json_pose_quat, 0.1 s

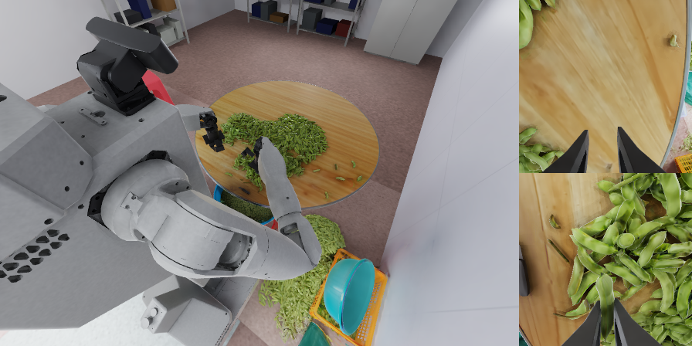R 476 -37 70, 2 16 -99, 100 -6 1, 11. L 477 238 80, 0 0 -100, -86 51 0, 24. Camera -49 -379 906, 50 32 -80, 54 -84 0
{"right": {"position": [0.476, -0.037, 0.070], "rotation": [0.052, -0.727, -0.682, -0.062], "gripper": 0.011}, "left": {"position": [0.477, 0.238, 0.080], "rotation": [0.001, 0.495, -0.869, -0.002], "gripper": 0.024}}

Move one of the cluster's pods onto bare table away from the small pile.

{"right": {"position": [0.476, -0.040, 0.070], "rotation": [0.050, -0.728, -0.681, -0.058], "gripper": 0.010}, "left": {"position": [0.477, 0.236, 0.081], "rotation": [0.000, 0.493, -0.870, -0.002], "gripper": 0.023}}
